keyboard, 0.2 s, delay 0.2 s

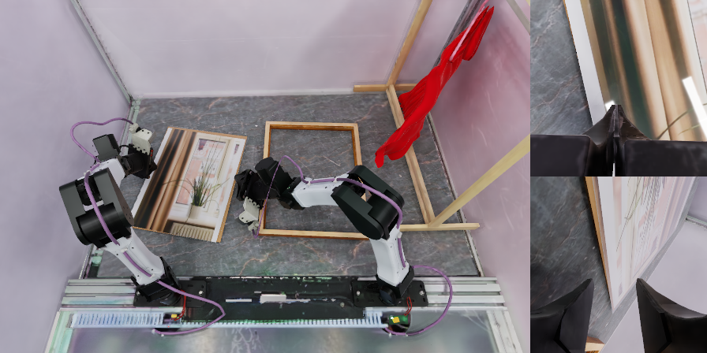R -104 907 499, -77 58 25, -57 -81 14, 42. L -400 905 568, 31 67 68, 91 1 -42, 0. Camera 952, -3 87 50, 100 3 0

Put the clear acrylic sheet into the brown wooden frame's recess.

R> r1 x1
